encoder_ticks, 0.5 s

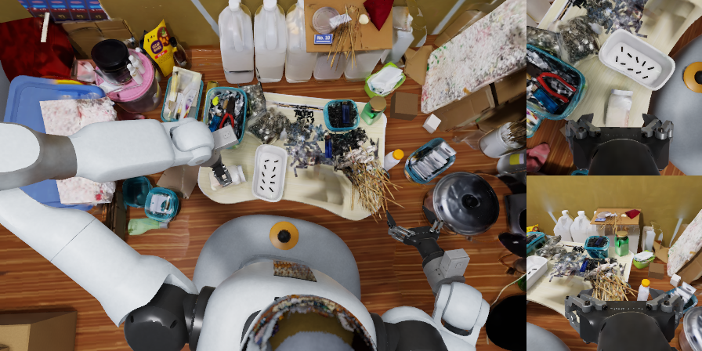R joints -119 76 70 135 19 -32 -38, 301 -322 167, 78 23 -58, 27 -96 -2, 102. L joints 120 40 -58 -120 -92 41 2, 361 206 122, 7 -13 -99, -86 -52 0, 91. Camera 112 54 1128, 23 3 -97, 13 -99 0
699,2913,2847,3589,2261,1679,1619,102,3415,2509,1392,683,1005,2518,2069,91

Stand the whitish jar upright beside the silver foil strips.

699,2913,2847,3589,2261,1679,1619,102,3449,2806,1413,775,847,2529,2065,90
